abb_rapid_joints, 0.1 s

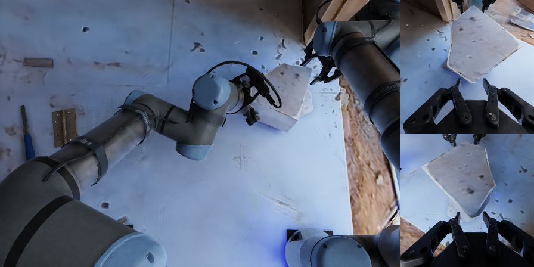R joints -87 -110 -100 -73 116 -118, 532 -297 108, -22 43 -88, 89 45 0, 60. L joints -114 -102 -124 -20 75 30, 423 -112 108, 25 -40 -88, -85 -53 0, 60. Camera 74 16 973, 29 2 -96, 3 -100 -1
T_ROB_R: MoveAbsJ [-87.4,-110.3,-99.8,-72.9,115.8,-118.4], vmax, fine, tool0;
T_ROB_R: g_MoveTo 59.7;
T_ROB_L: MoveAbsJ [-114.1,-101.6,-124.0,-20.2,74.8,29.8], vmax, fine, tool0;
T_ROB_L: g_MoveTo 59.6;

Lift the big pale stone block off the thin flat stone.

T_ROB_R: MoveAbsJ [-87.1,-110.0,-100.3,-72.4,115.9,-118.1], vmax, fine, tool0;
T_ROB_R: g_MoveTo 59.6;
T_ROB_L: MoveAbsJ [-114.4,-102.1,-123.8,-19.9,75.0,29.6], vmax, fine, tool0;
T_ROB_L: g_MoveTo 60.0;
